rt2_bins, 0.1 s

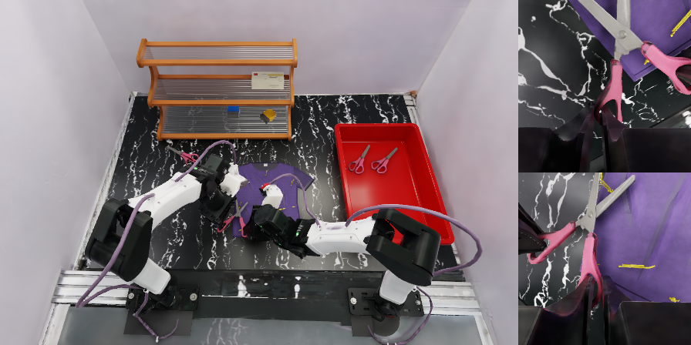R 200 79 43, 54 56 -62, 28 -82 -49, 10. L 213 167 44, 4 -26 -97, -56 -80 19, 8. Camera -142 32 947, 51 2 -86, 2 -100 -1

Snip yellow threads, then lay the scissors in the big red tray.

0 128 128 128 128 128 128 255 128 128 128 128 128 128 255
